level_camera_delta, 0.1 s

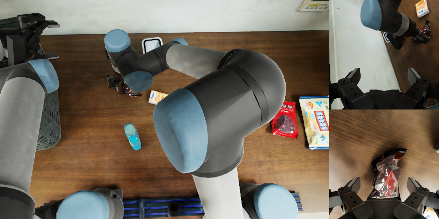R -131 861 455, -1 100 0, 94 0 34, 85. L -301 557 435, 56 60 57, -25 78 -57, 85. Camera 894, 2 93 37, 100 -2 0

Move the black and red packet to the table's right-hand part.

R500512499499501499496 L500500500500500500501
